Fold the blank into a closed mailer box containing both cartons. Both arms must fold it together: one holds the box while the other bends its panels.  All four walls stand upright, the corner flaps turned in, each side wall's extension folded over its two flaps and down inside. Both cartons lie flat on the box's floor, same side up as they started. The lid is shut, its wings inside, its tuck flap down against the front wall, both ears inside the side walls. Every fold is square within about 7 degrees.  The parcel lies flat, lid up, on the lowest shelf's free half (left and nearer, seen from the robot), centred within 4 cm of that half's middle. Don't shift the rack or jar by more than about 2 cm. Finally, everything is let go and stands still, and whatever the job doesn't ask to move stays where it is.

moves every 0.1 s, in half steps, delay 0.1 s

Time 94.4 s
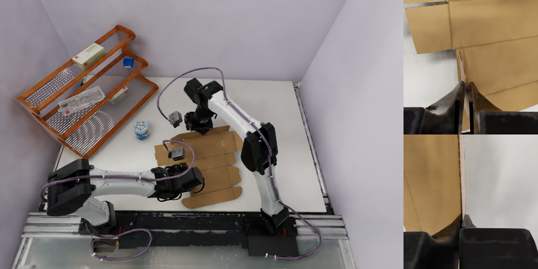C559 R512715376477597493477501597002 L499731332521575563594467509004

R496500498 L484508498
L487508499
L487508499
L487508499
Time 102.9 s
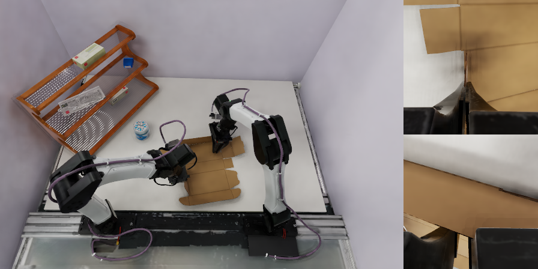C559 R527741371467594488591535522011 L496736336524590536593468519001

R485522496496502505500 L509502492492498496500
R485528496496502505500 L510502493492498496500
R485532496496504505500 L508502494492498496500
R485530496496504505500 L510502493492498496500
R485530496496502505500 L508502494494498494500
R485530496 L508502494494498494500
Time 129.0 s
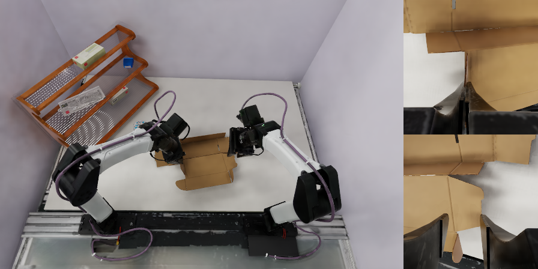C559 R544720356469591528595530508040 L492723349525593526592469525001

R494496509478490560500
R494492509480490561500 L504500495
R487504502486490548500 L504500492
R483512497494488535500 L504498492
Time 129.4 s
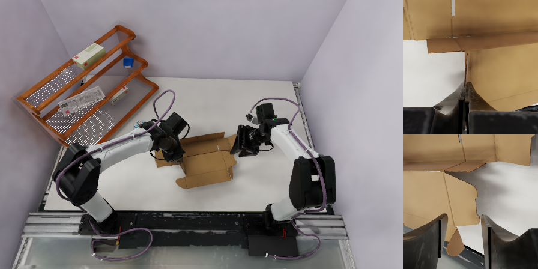C559 R547722359449584519585552499042 L492723351524593528591469526001

R479520490501488523500 L504498492
R481532486502488518500 L506498494
R475524488502490513500 L504500492
R467510493503492512500 L504498492
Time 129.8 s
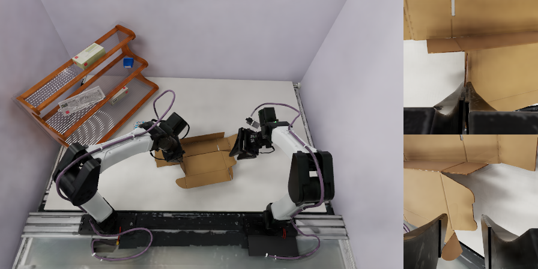C559 R546726357442580516581559499042 L492723351524593528591469526001

R459498496502492511500 L504498492
R452494493502494511500 L504498495
R461480495499496510500 L504500495
R473470496498498508500 L502500496
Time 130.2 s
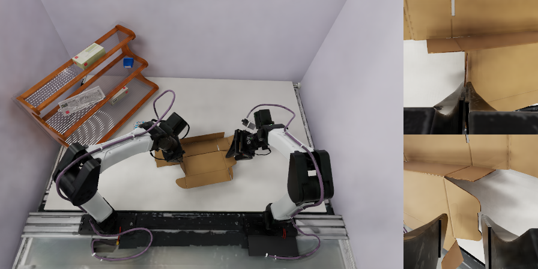C559 R542728357441579516580560503042 L492723351524593528591469526001

R478464500502496496500 L502500496
R477458501506494484500 L502500496
R471458500507490471500 L502500496
R473462499508490466500 L502500496
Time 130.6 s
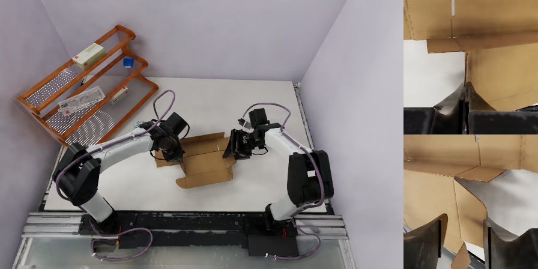C559 R538726357444581516583556505042 L492723351524593528591469526001

R486474497503496472500 L502500496
R497484495504496466490 L502500496
R501490494504498459490 L502500496
R502490496503496469481 L502500496
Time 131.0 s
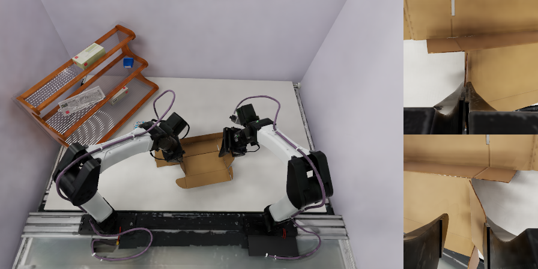C559 R535724357457588518590542511037 L492723351524593528591469526001

R505492497499498481488 L502500496
R516500499496502491481 L502500496
R519500499495502496489 L502500496
R514498500494502499481 L502500496
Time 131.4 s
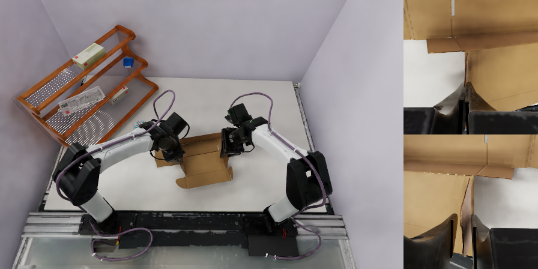C559 R534723356466592520594532514016 L492723351524593528591469526001

R516498499494500502489 L502500496
R512498497494500502495 L502500496
R504498495493500504500 L502500496
R502498496493500504500 L502500496
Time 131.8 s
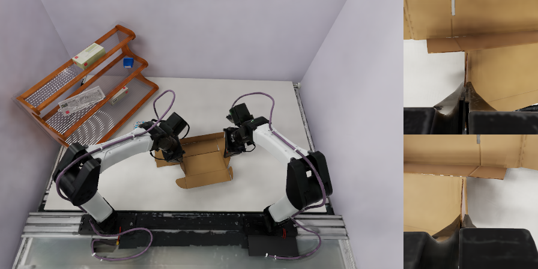C559 R536724357467592520594531514002 L492723351524593527591469526001

R502498496493500504500 L502500496
R504498495493500504500
R504498495493500504500
R502498496495500503500
R502498496
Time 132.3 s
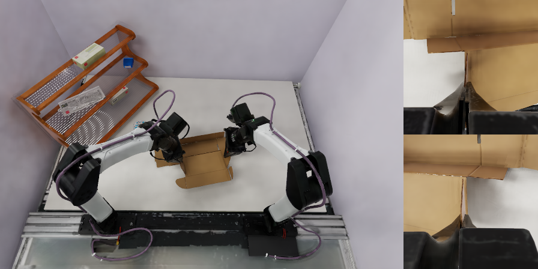C559 R536723357465592520594533514001 L492723351524593527591469526001

R502500496
R502500496
hold
hold
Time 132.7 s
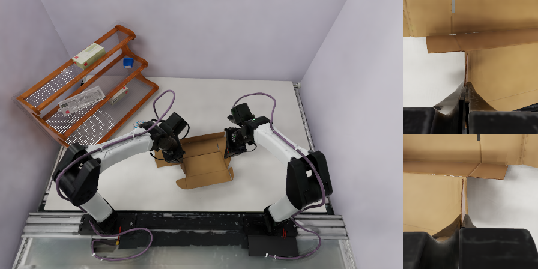C559 R536724356465592518593533513001 L492723350525593526591469527001

hold
hold
hold
L501500504
L501500504
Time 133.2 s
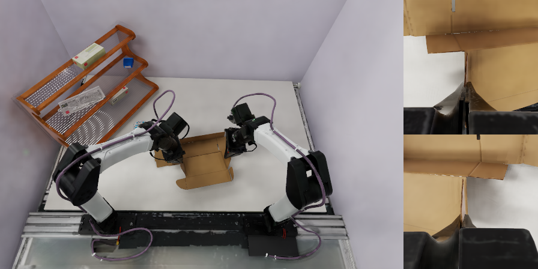C559 R536724356465592517593533513001 L492723350525593526591469527001

L499500506
R499498503 L499500506
R501498504 L500500507
R501498504 L499500506
R501498504 L500500507
R501498504 L500500507
R498498504 L500500507
R498498504 L500500507
R498498504 L500500507
R498498504500500500515 L500500507
R498498504500500500515 L500500507
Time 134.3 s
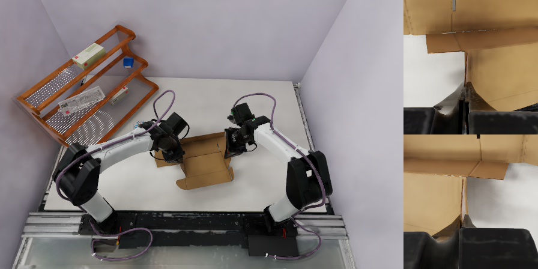C559 R536723356465592517593533513002 L492723349525594525591469527001

R498500504500500500513 L500500507
R501504497 L500500507
R501508494 L500500507
R501506494 L500500507
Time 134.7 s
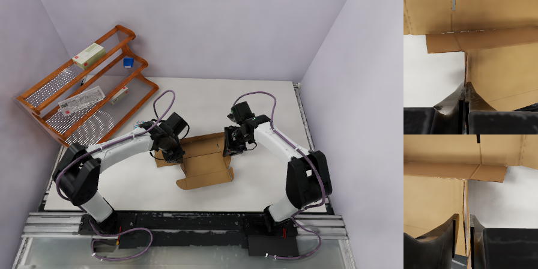C559 R536723357465592518594533513015 L492723349525594525591469527001

R501506494 L501500504
R501506494498500501515 L501500504
R501506494498500501515
R501506494498500501511 L498502504
R501506494 L498500504
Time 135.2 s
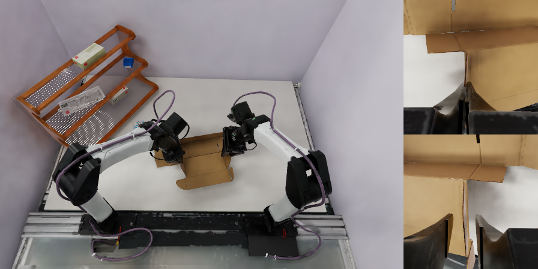C559 R536723357465592518594533513030 L492723349525594525591469527001

R499504496 L498502504
R498502497
R504480495
R512460492
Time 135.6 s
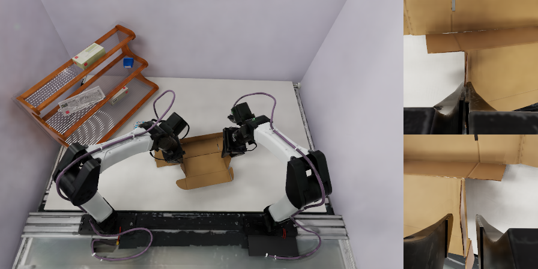C559 R537723356466592517594532512030 L492723350525594525591469526001

R518442488
R523422487
R522444507522496500487
R521478524539494498487
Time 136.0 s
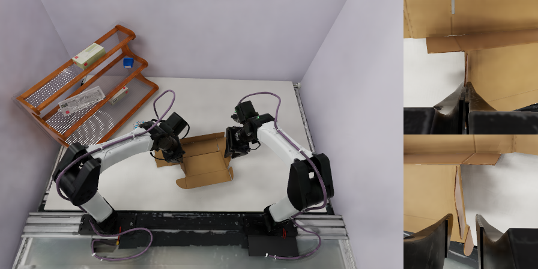C559 R540719355466593517594533509029 L492723350524593527591469526001

R524514537550494493480 L501500494
R528534549558494490489 L501500494
R518534556549496491493 L501500494
R507530553539496493500 L501498494
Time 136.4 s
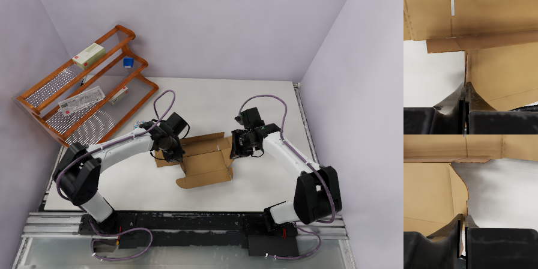C559 R542722355465589531594531516006 L492724351524593528592469525001

R506538542526498492500 L502494492
R508548533518498491500 L502490492
R509556525514500488508 L504486492
R509562518508500487500 L506486494
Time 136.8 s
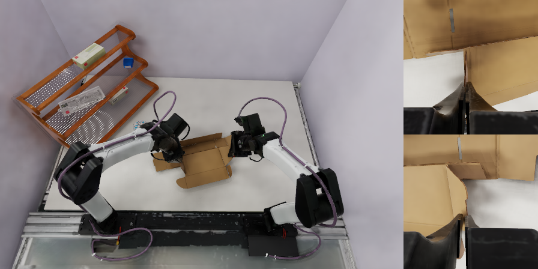C559 R541726359462584540593532520006 L491725351522593528592471527002

R507546522507500486500 L507484493499504496500
R505526530508500487500 L505486497
R504516536508500487500 L506486498
R502510542508500487500 L506484501
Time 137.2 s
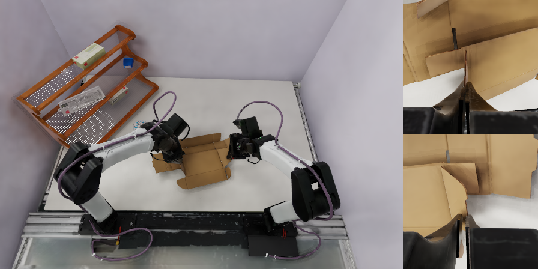C559 R541732360463584539593532520008 L491725350522594526592471528001

R498506552511500488500 L507484503504504495500
R494502559511500488500 L508486504504504495500
R487498564514500488500 L512488507504504495500
R480494568515500490500 L512490507504504495500
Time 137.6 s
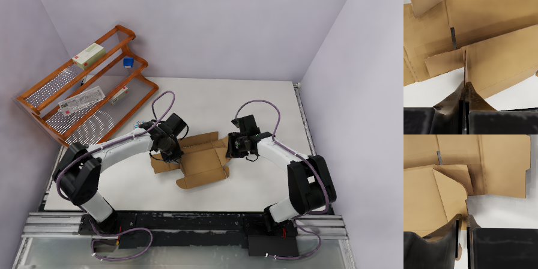C559 R540734362464586536593532519009 L490725350521594526591471529001

R474492565518500491500 L513492506504504495500
R467488565521500491500 L514496503504506495500
R468484560523500495500 L514496503504506495500
R468480557524500496500 L514496503504506495500
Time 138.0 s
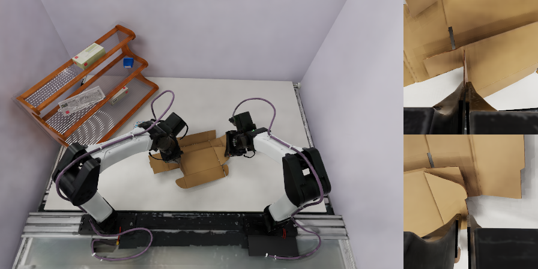C559 R540736364468589533594528518010 L489724350521594526592472529002

R494474571524500501500 L515496504504504495499
R520468588524500503500 L514498503502504496499
R531464594525498505500 L514498503501502494499
R532462603517496503500 L512498504
